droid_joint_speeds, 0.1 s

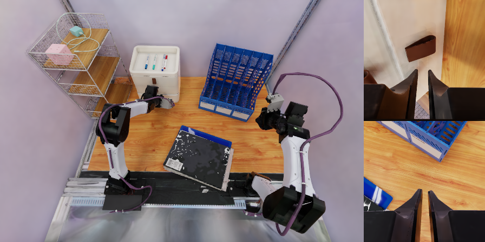R joints -21 59 51 -33 -29 -23, 294 -348 195, 79 21 -58, 25 -97 0, 9. L joints -15 118 74 1 -6 85, 529 219 58, 72 -9 -69, -68 8 -73, 11. Camera -114 11 860, 51 2 -86, 2 -100 -1

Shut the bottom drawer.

[0.00, 0.00, 0.00, 0.00, 0.00, 0.00, 0.91, 0.00, 0.03, 0.06, -0.04, -0.01, -0.04, 0.89]
